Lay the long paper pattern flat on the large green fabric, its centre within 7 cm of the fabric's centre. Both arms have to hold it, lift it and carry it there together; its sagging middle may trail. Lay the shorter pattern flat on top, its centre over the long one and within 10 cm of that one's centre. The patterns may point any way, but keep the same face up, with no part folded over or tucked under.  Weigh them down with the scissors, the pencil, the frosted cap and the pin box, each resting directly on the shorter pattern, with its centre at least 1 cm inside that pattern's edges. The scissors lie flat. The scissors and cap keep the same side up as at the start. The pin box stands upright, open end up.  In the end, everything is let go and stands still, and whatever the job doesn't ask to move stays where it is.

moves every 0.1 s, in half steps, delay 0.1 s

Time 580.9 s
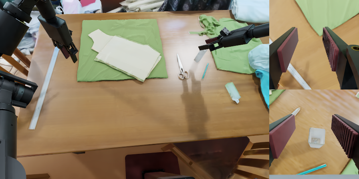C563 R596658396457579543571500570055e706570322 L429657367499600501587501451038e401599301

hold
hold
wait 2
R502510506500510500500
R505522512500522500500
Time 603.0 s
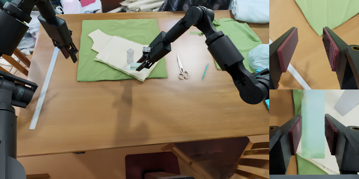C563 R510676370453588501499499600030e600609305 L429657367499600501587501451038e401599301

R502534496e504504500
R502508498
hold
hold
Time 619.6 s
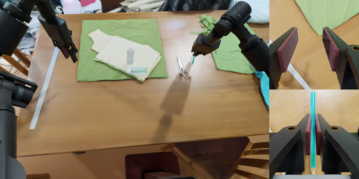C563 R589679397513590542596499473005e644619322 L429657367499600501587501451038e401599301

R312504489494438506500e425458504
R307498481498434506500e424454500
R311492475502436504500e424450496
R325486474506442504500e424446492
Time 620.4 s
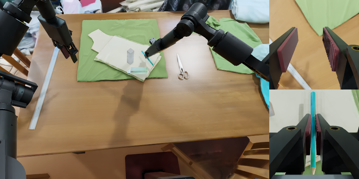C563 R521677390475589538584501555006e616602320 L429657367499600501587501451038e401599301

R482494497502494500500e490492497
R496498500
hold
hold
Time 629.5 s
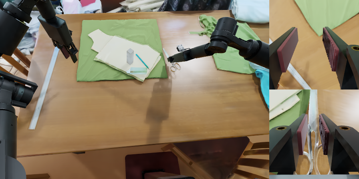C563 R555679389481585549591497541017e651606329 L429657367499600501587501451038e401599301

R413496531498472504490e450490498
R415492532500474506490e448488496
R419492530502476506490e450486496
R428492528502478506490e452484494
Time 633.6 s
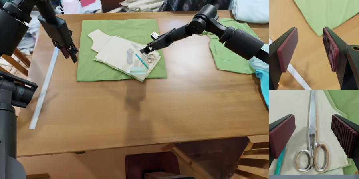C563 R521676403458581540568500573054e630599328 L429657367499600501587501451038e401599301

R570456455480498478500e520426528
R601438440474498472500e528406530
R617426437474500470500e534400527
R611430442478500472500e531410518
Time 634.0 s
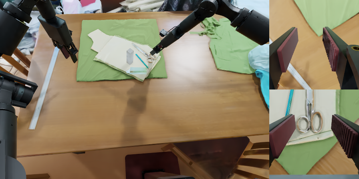C563 R537666391471593525568501573054e634586332 L429657367499600501587501451038e401599301

R575448462485502483500e521440510
R531478486496500494500e512476505
R506494498
hold
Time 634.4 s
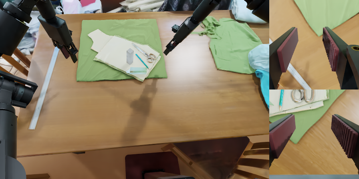C563 R549657385481597518568500573054e638574335 L429657367499600501587501451038e401599301

hold
hold
hold
hold
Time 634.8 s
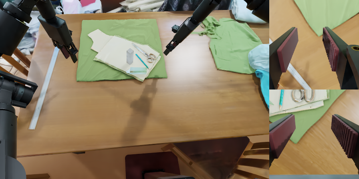C563 R549657385481597518568500573054e638574335 L429657367499600501587501451038e401599301

hold
hold
hold
hold
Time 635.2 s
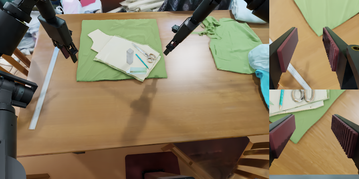C563 R549657385481597518568500573054e638574335 L429657367499600501587501451038e401599301

hold
hold
hold
hold
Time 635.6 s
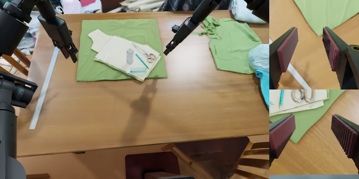C563 R549657385481597518568500573054e638574335 L429657367499600501587501451038e401599301

done
